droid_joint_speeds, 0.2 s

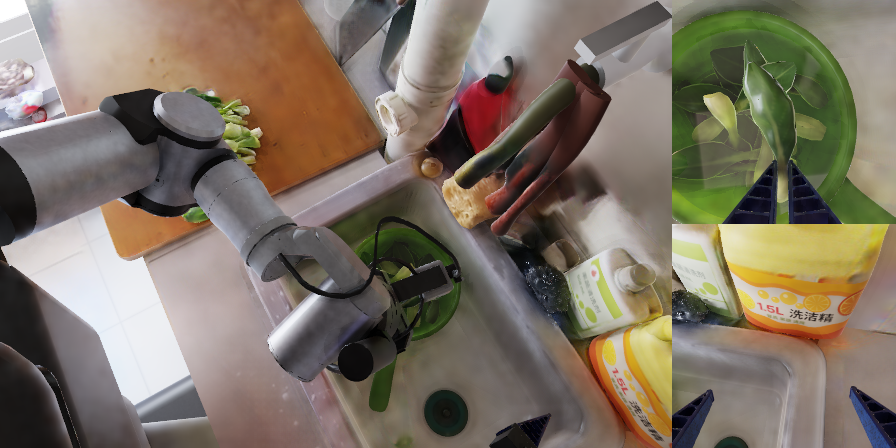R joints -10 -8 -6 -138 -15 87 -93, 437 -217 252, 80 13 -59, 17 -99 1, 103. L joints -51 29 -62 -107 25 91 18, 373 41 95, 44 -1 -90, -11 -99 -4, 10. Camera 227 -32 854, 17 30 -94, 87 -49 0

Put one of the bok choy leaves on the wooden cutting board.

[0.00, 0.00, 0.00, 0.00, 0.00, 0.00, 0.00, 0.00, -0.12, 0.08, -0.01, -0.20, 0.14, 0.16, -0.09, 0.95]
